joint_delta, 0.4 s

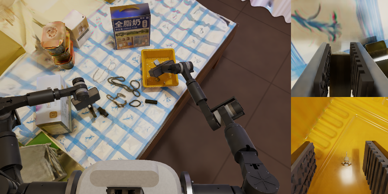R joints -36 89 53 -35 42 48 -19, 782 -99 49, 50 35 -79, 57 -82 0, 36. L joints 11 64 9 -92 -81 77 -101, 504 277 70, -3 1 -100, 55 -83 -2, 14. Camera -31 -48 1345, 43 1 -90, 1 -100 0

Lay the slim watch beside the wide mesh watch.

R500500500500500500500501 L522472495499500479523486
